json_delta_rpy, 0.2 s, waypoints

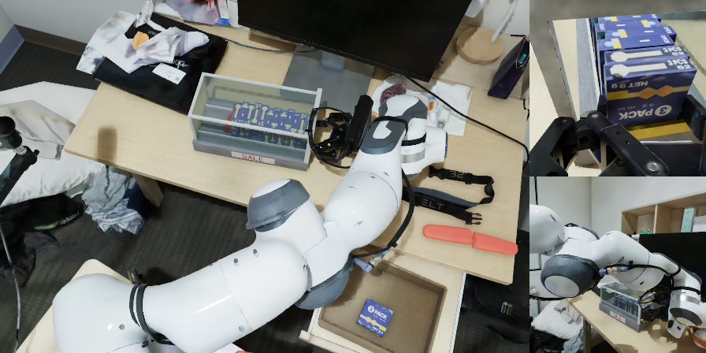R 667 -75 74, -3 91 -41, 100 3 0, 70. Camera 49 -212 1122, 39 17 -90, 40 -92 0

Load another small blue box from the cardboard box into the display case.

{"arm": {"position": {"x": 1.5, "y": -1.1, "z": -0.1}, "rotation": {"roll": -0.3, "pitch": 0.0, "yaw": 0.2}, "grip": 0.86}}
